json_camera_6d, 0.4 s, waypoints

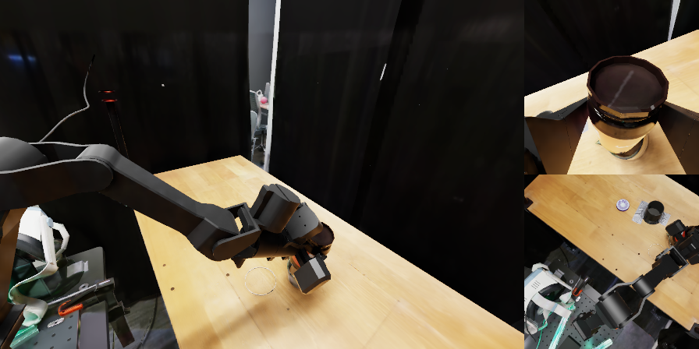R 115 153 486, 73 22 65, 37 67 -64, 66. Camera 485, 4 -89 -46
{"arm": {"position": [0.115, 0.153, 0.486], "rotation": [0.577, -0.707, -0.410, 0.373, 0.674, -0.638], "gripper": 0.066}}

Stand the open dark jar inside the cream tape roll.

{"arm": {"position": [0.116, 0.169, 0.491], "rotation": [0.579, -0.705, -0.410, 0.370, 0.676, -0.638], "gripper": 0.025}}
